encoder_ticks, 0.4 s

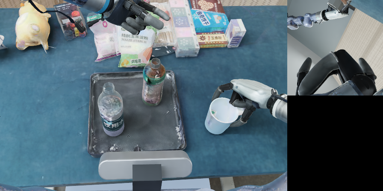R joints -13 -79 58 -108 -26 -8 -76, 285 -235 103, -30 63 -71, 90 43 0, 73, tips -32 82 122, -53 146 133, -39 71 72, -53 67 67, -67 70 56. L joints -91 -60 -5 -79 -24 -18 -11, 435 -58 290, -30 -95 0, 81 -25 -53, 95, tips 19 70 136, 35 155 143, 40 64 97, 48 68 75, 62 72 65. Camera -28 18 715, 52 -5 -85, -3 -100 4
1898,1153,2708,819,1749,1953,1187,73,-32,82,122,-53,146,133,-39,71,72,-53,67,67,-67,70,56,1016,1366,1989,1155,1773,1845,1927,95,19,70,136,35,155,143,40,64,97,48,68,75,62,72,65

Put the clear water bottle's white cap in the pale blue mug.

1895,1113,2705,853,1735,1934,1169,26,-32,82,122,-53,146,133,-39,71,72,-53,67,67,-67,70,56,1016,1366,1989,1155,1773,1845,1927,102,19,70,135,35,155,143,40,64,97,48,68,74,62,72,65
